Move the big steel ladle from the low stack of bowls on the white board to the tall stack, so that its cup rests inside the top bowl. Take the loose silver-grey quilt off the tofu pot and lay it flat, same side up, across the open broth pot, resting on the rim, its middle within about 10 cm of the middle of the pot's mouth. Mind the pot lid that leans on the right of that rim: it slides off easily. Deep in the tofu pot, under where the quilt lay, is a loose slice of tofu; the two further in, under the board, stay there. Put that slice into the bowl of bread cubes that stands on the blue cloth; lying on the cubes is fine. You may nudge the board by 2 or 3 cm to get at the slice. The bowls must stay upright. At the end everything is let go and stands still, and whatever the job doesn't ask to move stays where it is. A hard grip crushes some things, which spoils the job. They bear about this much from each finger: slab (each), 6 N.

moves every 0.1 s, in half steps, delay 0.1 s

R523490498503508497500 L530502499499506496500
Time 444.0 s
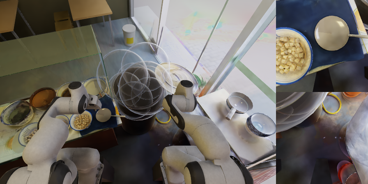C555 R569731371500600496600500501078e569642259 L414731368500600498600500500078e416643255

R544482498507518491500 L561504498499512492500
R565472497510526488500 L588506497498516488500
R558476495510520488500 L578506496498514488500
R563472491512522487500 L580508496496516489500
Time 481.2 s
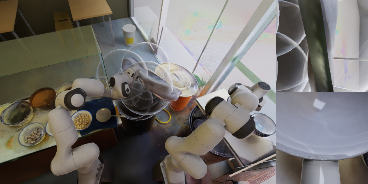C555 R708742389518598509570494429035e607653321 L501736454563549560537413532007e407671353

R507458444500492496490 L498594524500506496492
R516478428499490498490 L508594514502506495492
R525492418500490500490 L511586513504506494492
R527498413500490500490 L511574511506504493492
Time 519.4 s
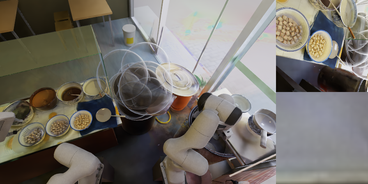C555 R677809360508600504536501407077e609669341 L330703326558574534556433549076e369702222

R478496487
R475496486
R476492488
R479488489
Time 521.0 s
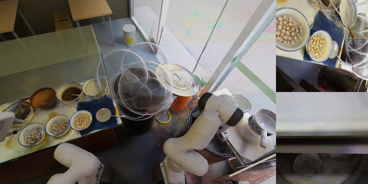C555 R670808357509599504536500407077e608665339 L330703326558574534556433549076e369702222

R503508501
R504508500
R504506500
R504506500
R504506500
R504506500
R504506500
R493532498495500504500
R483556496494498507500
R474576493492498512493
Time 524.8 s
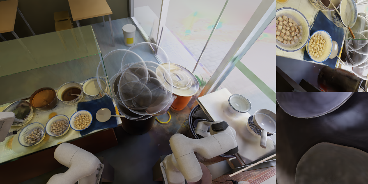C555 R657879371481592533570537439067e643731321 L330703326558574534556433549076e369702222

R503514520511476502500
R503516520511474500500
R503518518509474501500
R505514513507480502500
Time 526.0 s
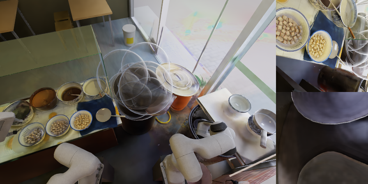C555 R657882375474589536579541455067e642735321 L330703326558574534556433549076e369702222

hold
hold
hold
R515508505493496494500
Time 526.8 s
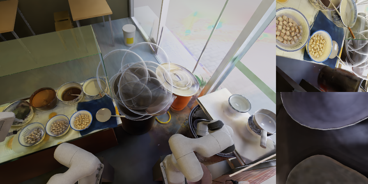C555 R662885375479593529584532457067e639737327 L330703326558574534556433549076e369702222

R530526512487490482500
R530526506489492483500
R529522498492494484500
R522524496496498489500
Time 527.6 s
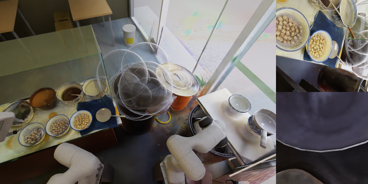C555 R666890377486597521589521461067e632743334 L330703326558574534556433549076e369702222

R506516500
R506516500
R506514500
R506514500
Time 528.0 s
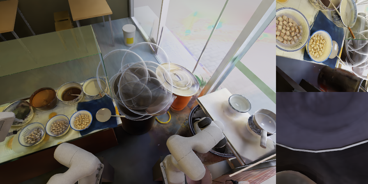C555 R666892377487597521590521461067e632745334 L330703326558574534556433549076e369702222

R506510498
R506508498
R500500500
hold
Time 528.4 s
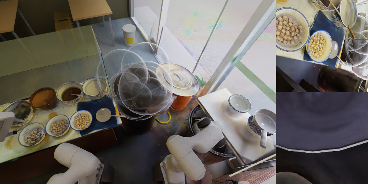C555 R666893377487597521590520461067e631746334 L330703326558574534556433549076e369702222

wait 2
R495498498
R490496495
R479496495
R469496492
R468494495501516502494
R470494494500530506494
R475492497502544510500
R500500500500500500500
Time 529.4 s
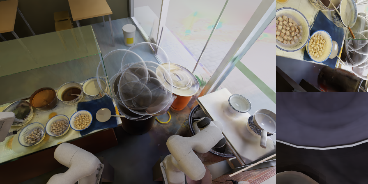C555 R665893378488597521588520456057e631746335 L330703326558574534556433549076e369702222

R500500500500500500500
R501500497499494498500
R510504492
R510502492
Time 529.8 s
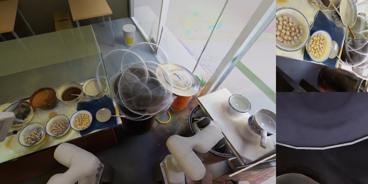C555 R664893378488597520587520455058e631746335 L330703326558574534556433549076e369702222

R511502494
R511502494
R511500494502496499481
R511498494502496499481
R511498494502496499491
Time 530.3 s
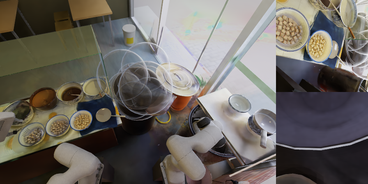C555 R665893378488597520587520455030e631746335 L330703326558574534556433549076e369702222

R506496493500498500509
R502496495
R501496497
hold
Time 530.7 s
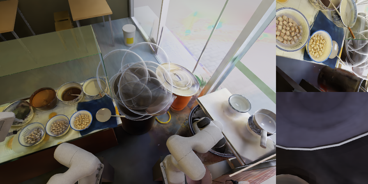C555 R666893377489597520587519455037e631746335 L330703326558574534556433549076e369702222

hold
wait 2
R500496500
R500496500
R500496500
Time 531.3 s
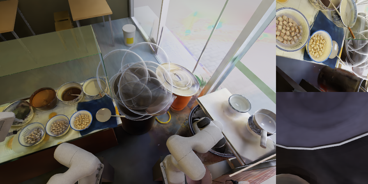C555 R666893377488597520588519456037e631746335 L330703326558574534556433549076e369702222

R500496500
R500496500
R500496500
R500496500
R500496496503500503508
R501496491505500507508
R501496487507502508505
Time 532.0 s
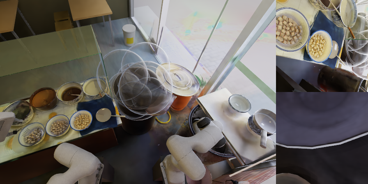C555 R666893377488597520588520457042e631746334 L330703326558574534556433549076e369702222

R501496487508504510500
R497496493508520510500
R491496499504534511500
R485496506502542510500
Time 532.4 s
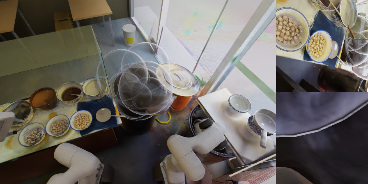C555 R667893374485596524584525452043e633745332 L330703326558574534556433549076e369702222

R479496508500548511500
R479496506498552511500
R480496503498554511500
R482496498496554512500
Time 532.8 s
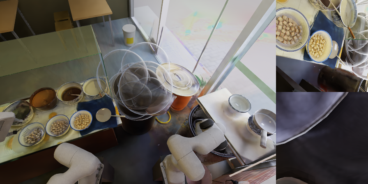C555 R666893376485595528569530434043e633745331 L330703326558574534556433549076e369702222

R482496498496554512500
R482496498496554512500
R482496498496554512500
R480496497497554514500
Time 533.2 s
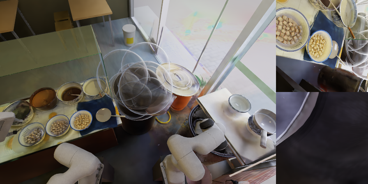C555 R665893376486594530551533421043e633745331 L330703326558574534556433549076e369702222

R481496496497554514500
R482496498497554514500
R484496497497554514500
R484496497497554514500
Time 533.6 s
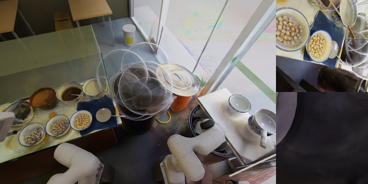C555 R663892377487593533524536410043e634745331 L330703326558574534556433549076e369702222

R484498497497554514500e501496502
R486498497497540510500e499498503
R490498497496524506500
R496498500496512501500
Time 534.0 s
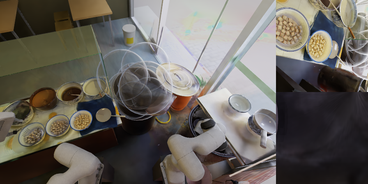C555 R662892376488593536504536407043e634745331 L330703326558574534556433549076e369702222

R496498501496508501500
R496498501496508501500
R496498501496508501500
R496498501
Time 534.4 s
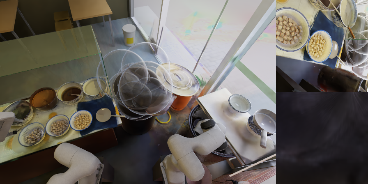C555 R662892376488593536500536407043e634745331 L330703326558574534556433549076e369702222

R496498501
hold
hold
hold
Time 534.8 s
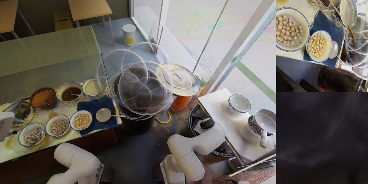C555 R662892377489593535499535406043e634745331 L330703326558574534556433549076e369702222

R500498496
R500498496
R500498496
R499498496
R496498495
R496498495
R494498496
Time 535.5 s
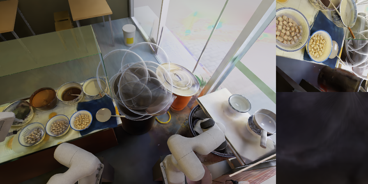C555 R661892376489593534499535406043e633745332 L330703326558574534556433549076e369702222

R495498498
R495498498
R496498500
R494498500
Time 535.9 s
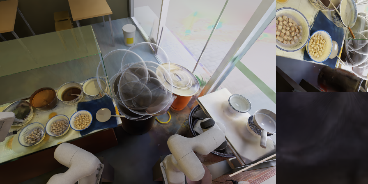C555 R661892376489593534499534406043e634744332 L330703326558574534556433549076e369702222

R494498500
R494498500
R494498502e501498502
R497496503e501498502
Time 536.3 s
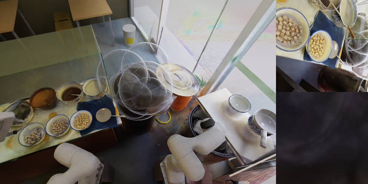C555 R660892375489594533498533406043e634744332 L330703326558574534556433549076e369702222

R498496505
R498498507504494499500
R498500507504494499500
R496500506
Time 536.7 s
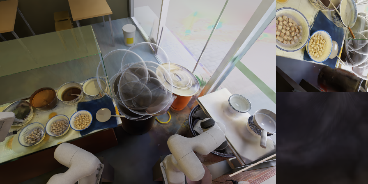C555 R660892375490594534499534406043e634744332 L330703326558574534556433549076e369702222

R498500505
R500500504
hold
hold
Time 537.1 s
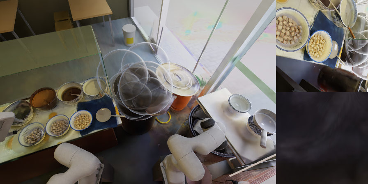C555 R660892376489593534500534406043e634744332 L330703326558574534556433549076e369702222

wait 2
R500502500
R497504499
R496506500
R493506498
R490508497
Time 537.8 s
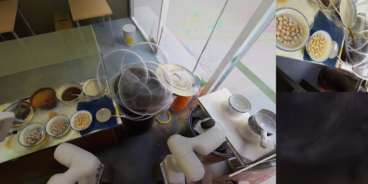C555 R659891376489593535500535406043e634744332 L330703326558574534556433549076e369702222

R490508495
R486508492
R484510491e495504504
R486510490e494506507
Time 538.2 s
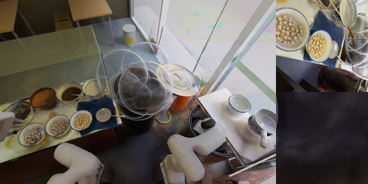C555 R659891376489593536500536407043e634744331 L330703326558574534556433549076e369702222

R487510494
R490508497
R490508497
R491508499
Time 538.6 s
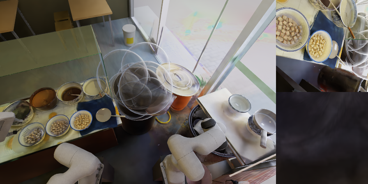C555 R658891376489593536499536407043e634744331 L330703326558574534556433549076e369702222

R491508499
R491508499
R493508498
R493508498
R494506500
R496506500
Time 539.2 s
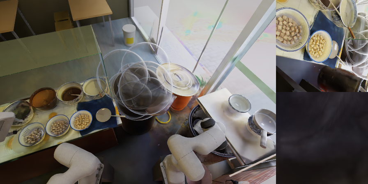C555 R658892375489593535501535407043e634744332 L330703326558574534556433549076e369702222

R496504501
R496504501
R496504501
R496504501
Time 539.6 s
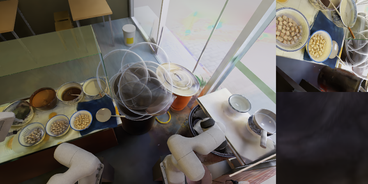C555 R658892375489593535500535406043e633744332 L330703326558574534556433549076e369702222

R496504501
R496504501
R496504501
R496504501
R496504501
R494504502
R492504501
R492504501
R490504502
R490504502
R490504502
R490504502
R490504502
